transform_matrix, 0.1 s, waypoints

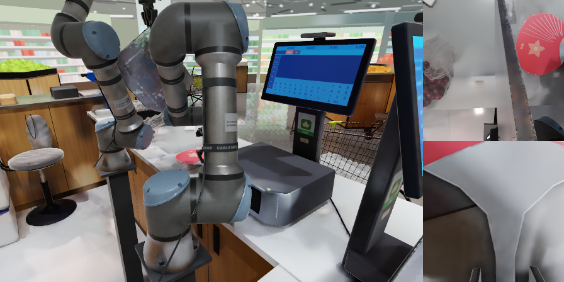R 362 24 16, 0 -1 -100, 98 -19 0, 40. L 254 343 607, 11 2 -99, 3 -100 -2, 24. Camera -193 -830 522, 51 79 -35, 84 -55 -1
right matrix: 0.190 0.982 -0.005 0.362 0.982 -0.190 -0.008 0.024 -0.009 -0.003 -1.000 0.016; gripper: 0.040
left matrix: 0.994 0.034 0.106 0.254 0.032 -0.999 0.022 0.343 0.107 -0.019 -0.994 0.607; gripper: 0.024

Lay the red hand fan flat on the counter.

right matrix: 0.187 0.982 0.004 0.362 0.982 -0.187 -0.001 0.025 0.000 0.004 -1.000 0.091; gripper: 0.082
left matrix: 0.994 0.036 0.104 0.254 0.034 -0.999 0.022 0.343 0.105 -0.018 -0.994 0.607; gripper: 0.000
